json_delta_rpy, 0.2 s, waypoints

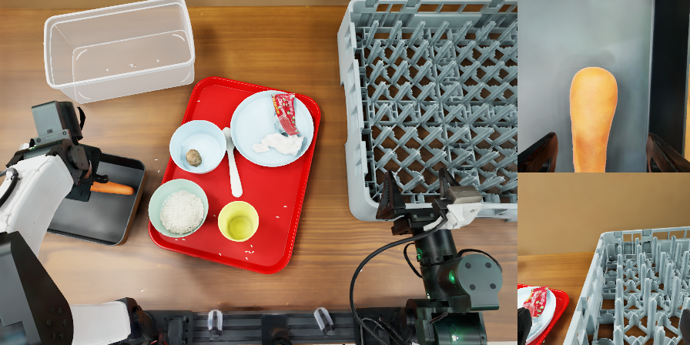R 244 -239 193, 100 8 -5, 8 -99 -11, 95. L 296 388 67, 20 37 -91, 97 -19 13, 55. Camera 61 27 789, 31 0 -95, -1 -100 0

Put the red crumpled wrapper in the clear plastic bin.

{"right": {"position": {"x": 0.0, "y": 0.0, "z": 0.2}}, "left": {"position": {"x": -14.9, "y": -21.1, "z": 28.2}, "rotation": {"roll": 2.2, "pitch": -2.3, "yaw": -7.1}, "grip": 0.62}}
